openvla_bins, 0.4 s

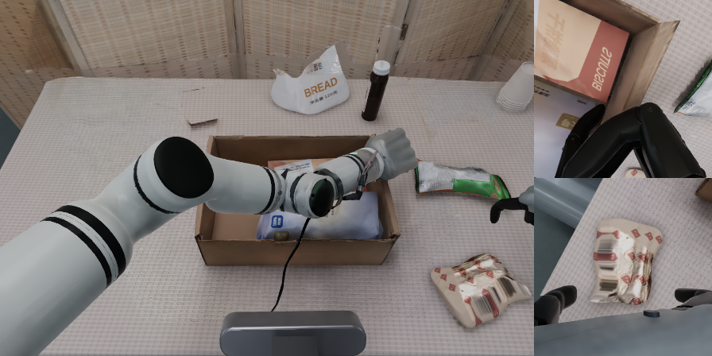R 417 102 613, -23 76 61, -48 -64 60, 87, tips -6 85 134, -14 157 140, -19 80 84, -35 83 78, -48 85 62. L 227 -7 766, 5 59 81, 92 -34 19, 39, tips 27 94 118, 50 127 137, 34 80 72, 52 83 65, 65 78 56. Camera 713, -3 -59 -81

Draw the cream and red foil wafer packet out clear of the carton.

128 128 128 128 128 128 255 128 128 128 128 128 128 128 128 128 128 128 128 128 128 128 128 123 121 127 128 126 133 128 127 129 128 129 128 128 128 128 128 128 128 128 128 128
